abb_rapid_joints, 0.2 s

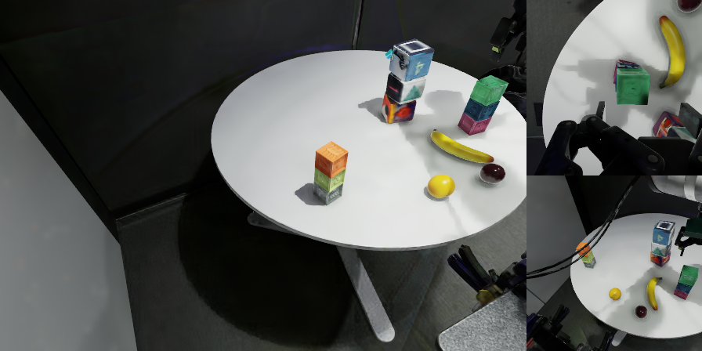R joints -29 39 1 -94 -1 133 -28, 606 -329 237, 0 0 -100, -1 100 0, 88. Camera 152 533 657, 65 -24 -72, -42 -90 -9
MoveAbsJ [-29.3,38.9,0.8,-93.9,-1.1,132.9,-27.8], vmax, fine, tool0;
g_MoveTo 87.7;

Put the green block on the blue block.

MoveAbsJ [-29.4,39.1,0.9,-93.7,-0.9,133.0,-27.9], vmax, fine, tool0;
g_MoveTo 87.8;
